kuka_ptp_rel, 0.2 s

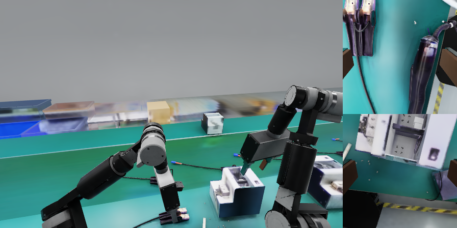R joints 166 -107 -77 -91 -29 147 -34, 596 -281 244, 27 8 -96, 30 -95 0, 74. L joints -147 -112 148 -86 -46 117 -10, 528 11 143, 4 -15 -99, -96 -28 0, 74. Torso joints 496. Base. Camera 117 -1 626, 94 1 -34, 0 -100 -2

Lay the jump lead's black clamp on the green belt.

SET_base({forward 10.0, left 1.4, turn_left -0.22})
